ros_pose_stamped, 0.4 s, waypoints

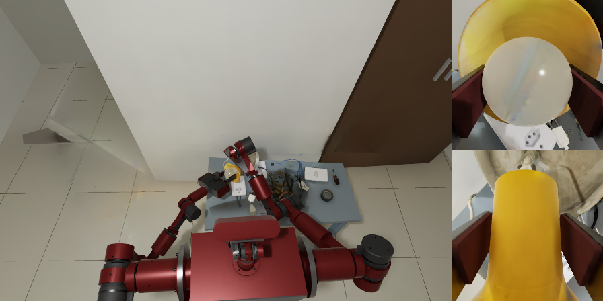R 575 -48 140, 31 -18 -94, -77 -62 -14, 52. L 524 19 148, 60 -77 -21, -68 -63 37, 58. Camera -166 41 1382, 56 -1 -83, -5 -100 -3
right_pose: {position: {x: 0.5754, y: -0.0476, z: 0.1403}, orientation: {x: 0.883, y: -0.434, z: 0.179, w: 0.011}}
right_gripper: {position: 0.0519}
left_pose: {position: {x: 0.5240, y: 0.0191, z: 0.1481}, orientation: {x: 0.752, y: -0.197, z: 0.501, w: 0.381}}
left_gripper: {position: 0.0581}

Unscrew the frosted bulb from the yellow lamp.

right_pose: {position: {x: 0.5752, y: -0.0475, z: 0.1402}, orientation: {x: 0.884, y: -0.432, z: 0.178, w: 0.007}}
right_gripper: {position: 0.0106}
left_pose: {position: {x: 0.5148, y: 0.0277, z: 0.1526}, orientation: {x: 0.775, y: 0.055, z: 0.352, w: 0.522}}
left_gripper: {position: 0.0174}
